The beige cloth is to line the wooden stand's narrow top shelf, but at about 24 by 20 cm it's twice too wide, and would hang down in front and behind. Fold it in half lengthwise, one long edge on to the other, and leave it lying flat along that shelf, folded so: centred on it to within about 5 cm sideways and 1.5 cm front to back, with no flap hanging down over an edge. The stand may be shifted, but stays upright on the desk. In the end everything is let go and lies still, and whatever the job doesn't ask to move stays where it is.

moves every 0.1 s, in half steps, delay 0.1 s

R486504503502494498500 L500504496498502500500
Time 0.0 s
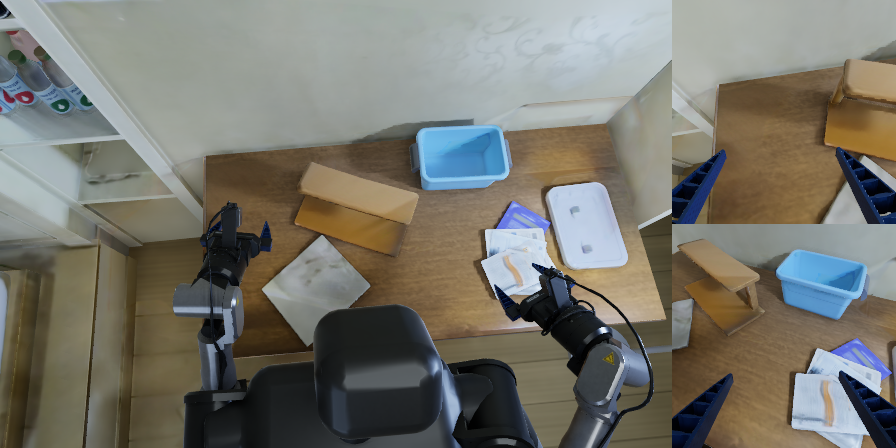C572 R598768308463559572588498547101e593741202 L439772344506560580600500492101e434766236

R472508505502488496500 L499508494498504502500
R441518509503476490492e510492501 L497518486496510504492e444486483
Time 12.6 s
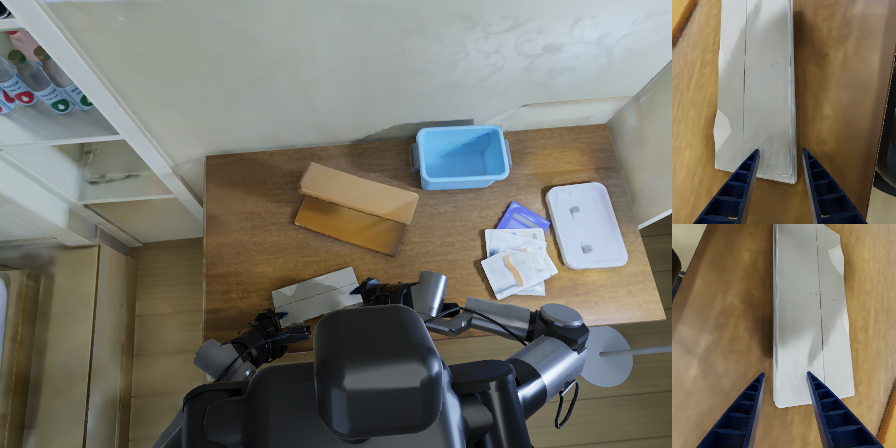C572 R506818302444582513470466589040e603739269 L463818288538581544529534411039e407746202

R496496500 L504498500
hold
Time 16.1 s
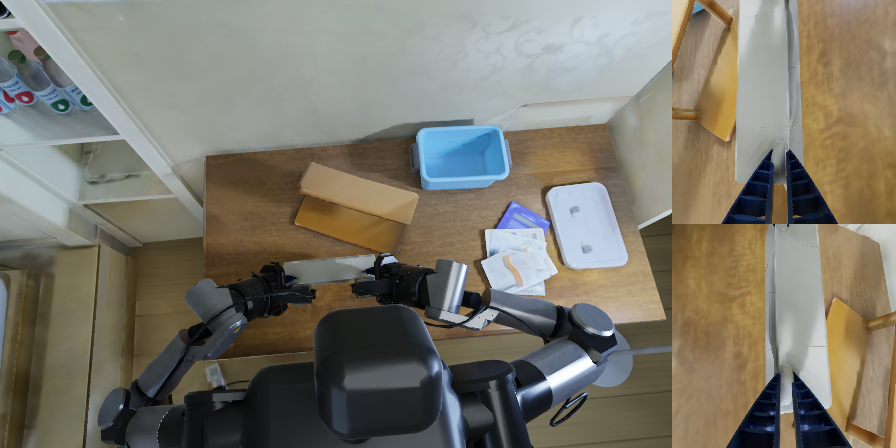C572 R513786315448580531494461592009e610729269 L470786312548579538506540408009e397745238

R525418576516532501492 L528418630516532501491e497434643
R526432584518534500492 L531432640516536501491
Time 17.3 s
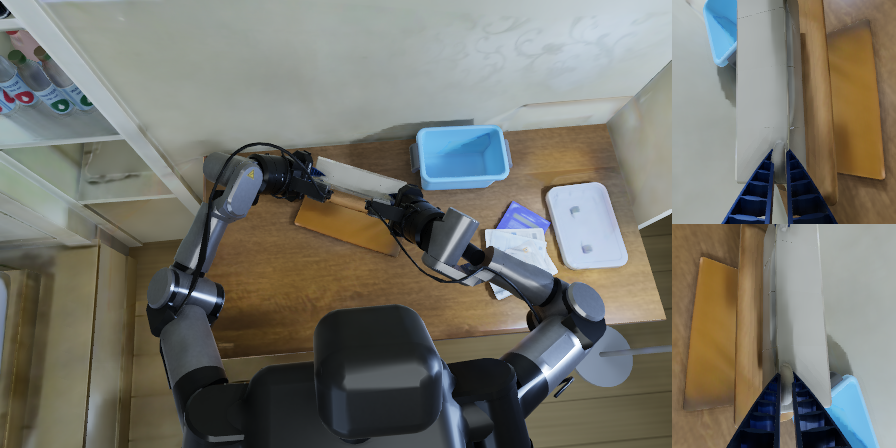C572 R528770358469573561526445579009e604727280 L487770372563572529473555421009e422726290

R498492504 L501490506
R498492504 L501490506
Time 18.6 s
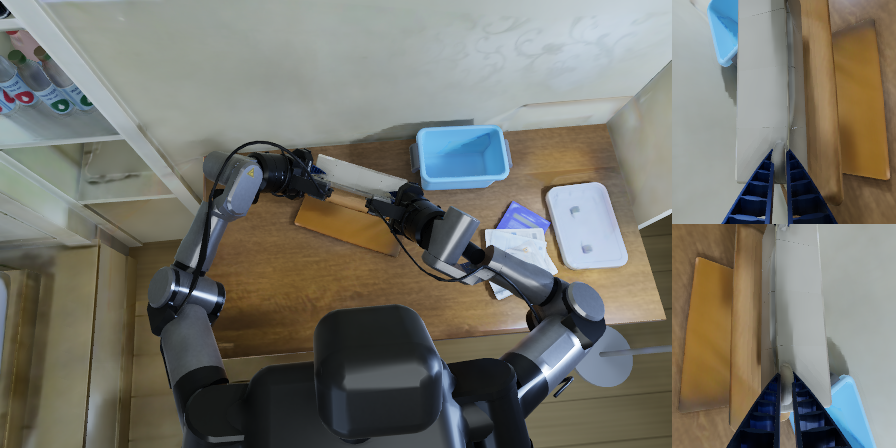C572 R528769359469572562526444579009e604727280 L487769373563572530473556421009e423725291

R498524496494498503492 L499524494494498503491
R497536492490498503492 L499536490490498503491
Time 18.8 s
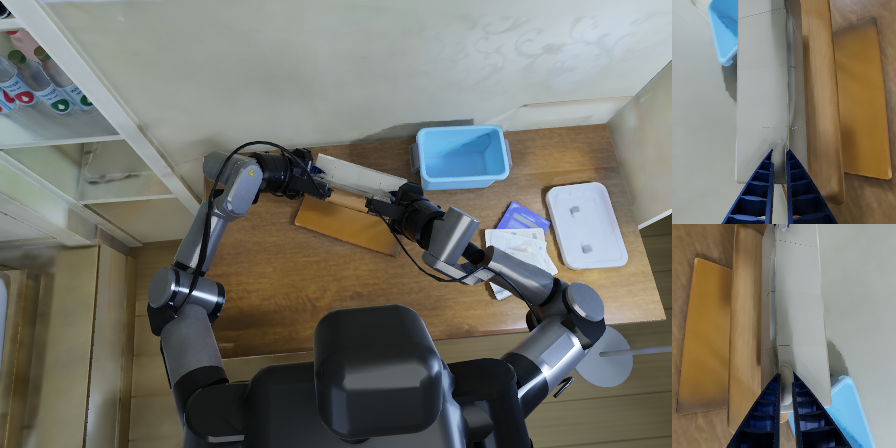C572 R528770359468572562526444579009e604727280 L487770373563572530474556421009e423726291

R499544486486500505492 L498544482486500505491
R496548480482500506492 L498546480482500506491
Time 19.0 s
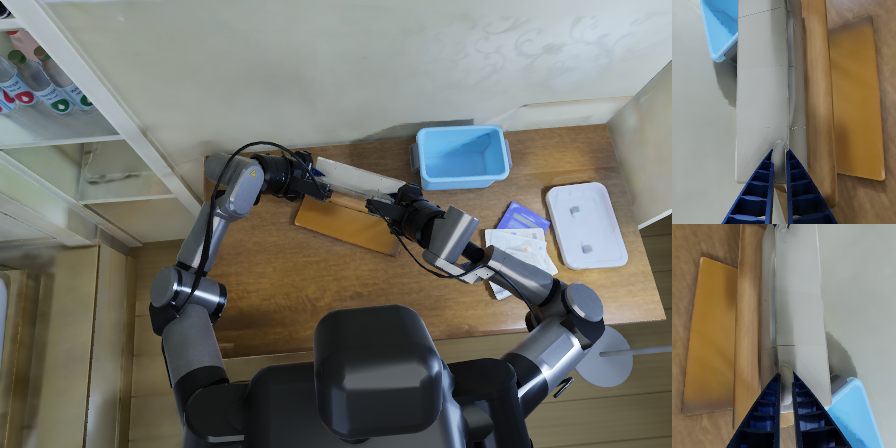C572 R528773359466574559527448581009e604728280 L486773372562574528474553419009e424726291

R496548478482500504492 L498546476482500506491
R494550474482500504492 L495550472482502506491
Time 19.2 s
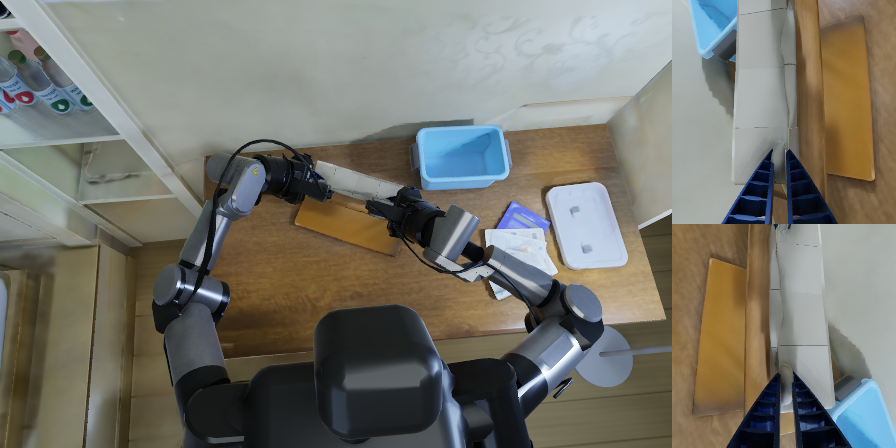C572 R527777357465576555528452584009e603729280 L486777371560576524473548416009e425726292

R494540476484500503492 L496540476484502505491
R496530482488500503492 L498528482488500503491
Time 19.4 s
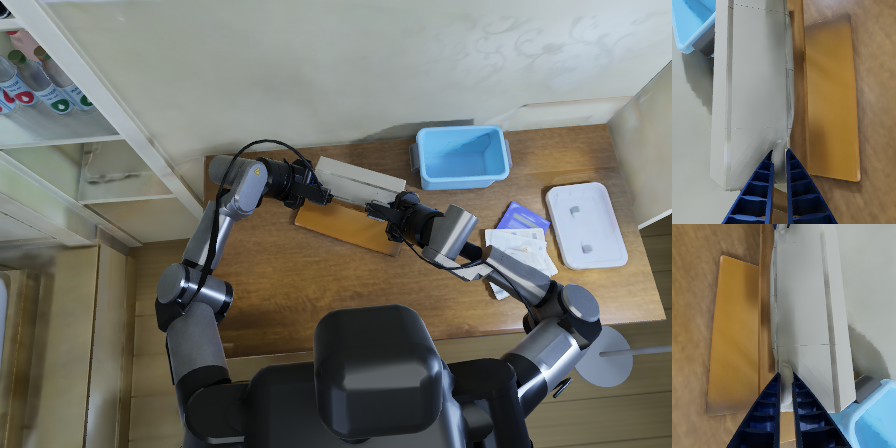C572 R526781355464578550528458586009e603730279 L485782368559579519472542414009e427726292

R499522488492500503492 L501516486492500503491
R499518488494500503492 L501516488494500501491
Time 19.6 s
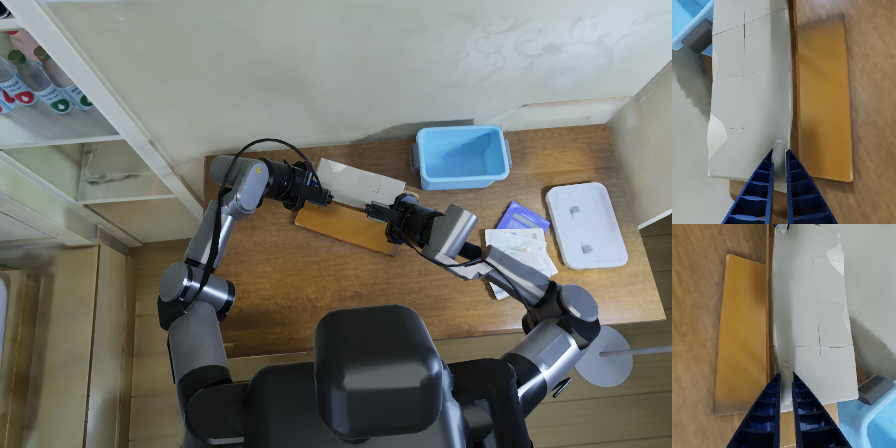C572 R526783354463579548529460587009e603730279 L485783367558580517472540413009e428726292

R499514490 L501512492
R499510492e496510496 L501508492e496492502
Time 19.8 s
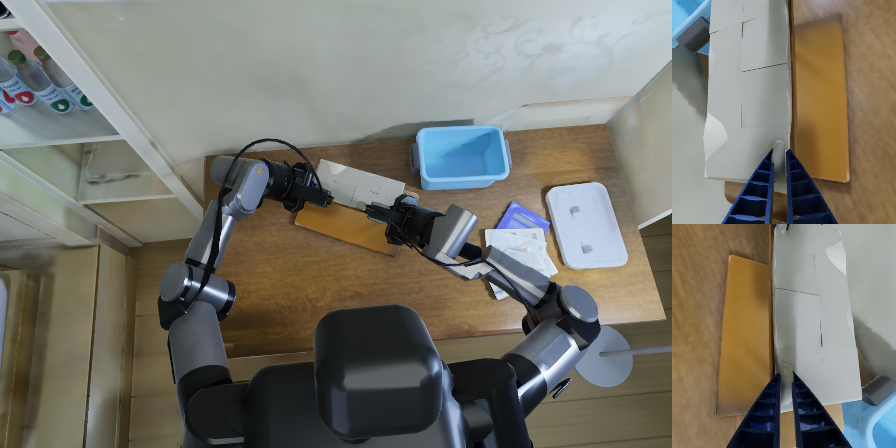C572 R526784353462579548529461588009e603730279 L485784367558580517472539412009e428726292

R499508494 L501508494e496492502
R500506496 L501506494
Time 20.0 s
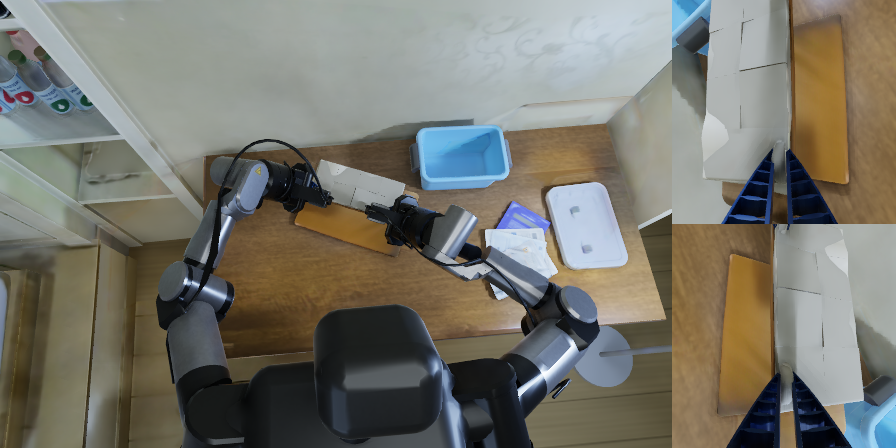C572 R526784353462580547529462588009e602731279 L485784367558580516472538412009e427725292

R502506496 L502504496
R502506496 L502504496
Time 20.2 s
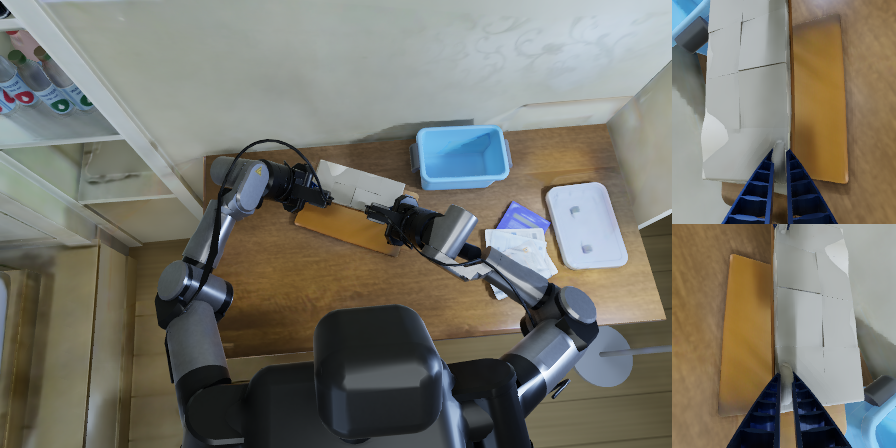C572 R526785353462580547529462588009e602731279 L485785366558580516472538412009e427725293

R502504496 L502504496
R500502498 L502504496
R500502498 L502504498
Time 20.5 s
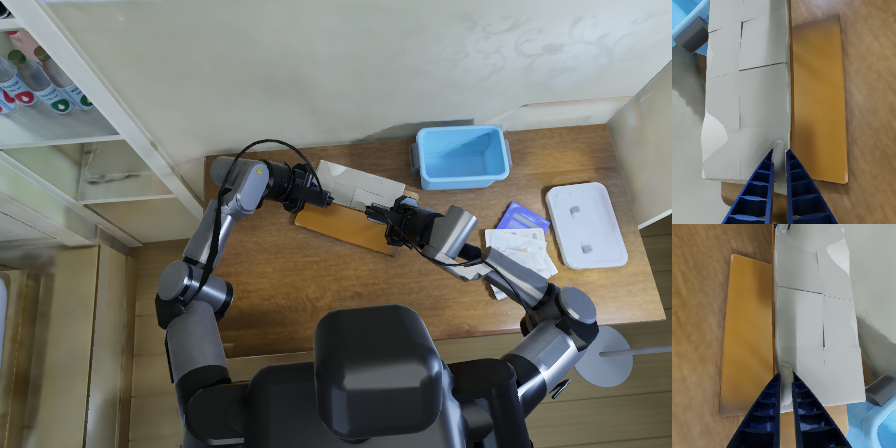C572 R526785353462580547529462588009e602731278 L485785366558580516472538412009e427725293

hold
hold
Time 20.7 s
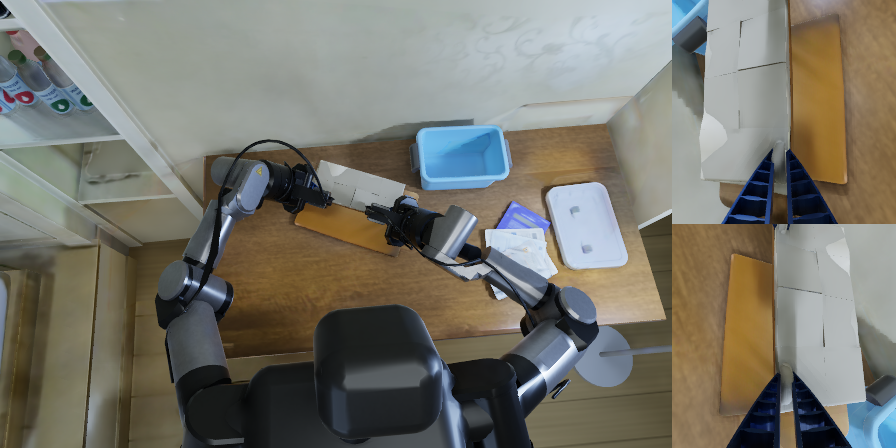C572 R526785353462580547529462588009e602731278 L485785366558580516472538412009e427725293

hold
hold
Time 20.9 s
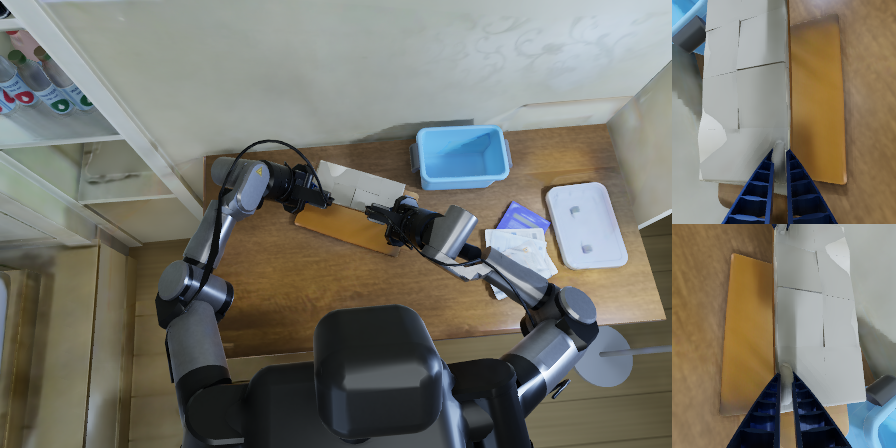C572 R526785353462580547529462588009e602731278 L485785366558580516471538412009e427725293

R500500500500500500514 L500498500500500500514
R500498500500500500514 L500496500500500500513
R500494498500500500516 L500492498500500500515
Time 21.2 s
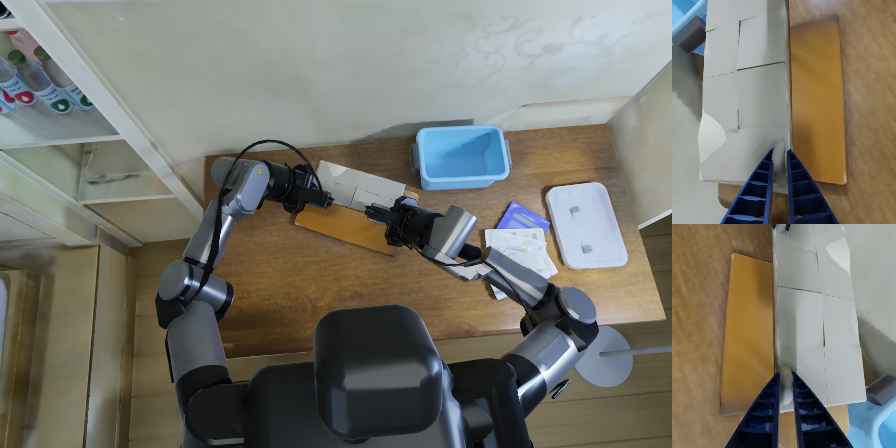C572 R526785352462580546529463588015e602731278 L485785366558580515471538412015e427725293

R498488498500500500507 L500488496500500500506
R497484494500500500506 L495486494500500500506
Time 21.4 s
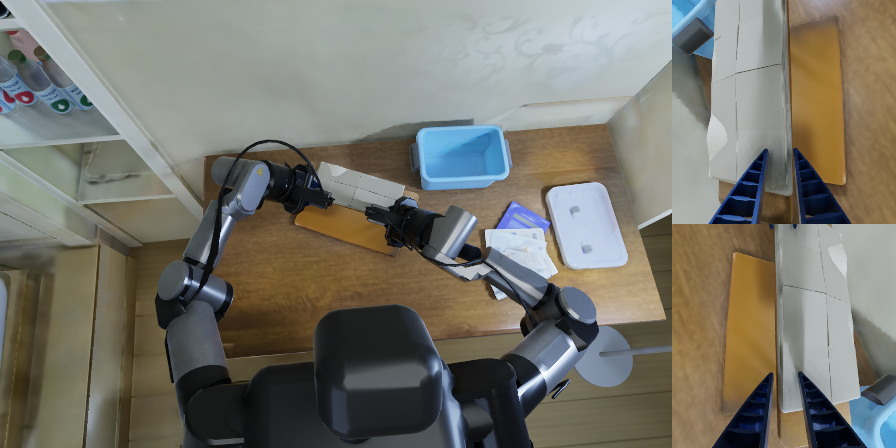C572 R526785352463581546529463588025e602731279 L485785366558580515471538412024e427725292

R495478494 L493486491
R494466482 L488474481
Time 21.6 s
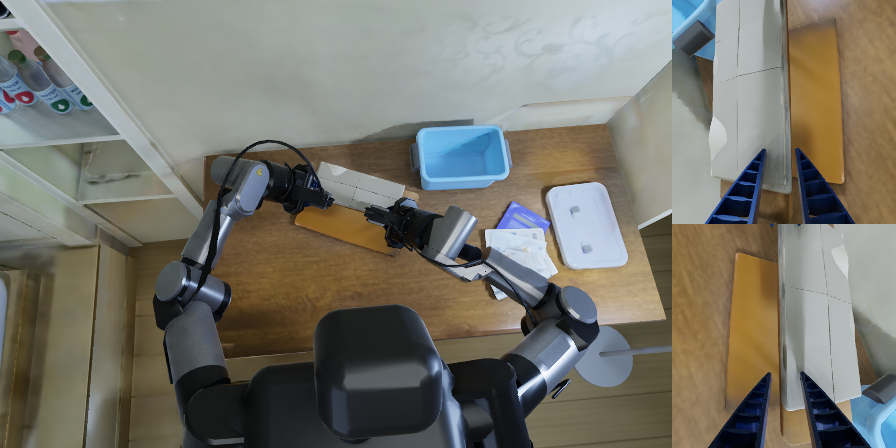C572 R526784351463581545529464589028e603731279 L485783365558580515471537412027e425725292

R494456472 L481462472e446486483
R504448453504500502506 L463452465502500500506e430478476
